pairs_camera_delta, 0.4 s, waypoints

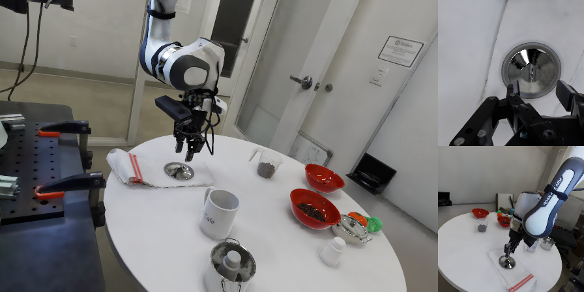R -111 27 823, -27 86 42, -64 -49 59, 52. Camera 476, 28 -86 -42

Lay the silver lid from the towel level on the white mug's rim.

position x=-13 y=+42 z=+21 rotation rx=+0.0 ry=-0.1 rz=+0.1 grip=-1
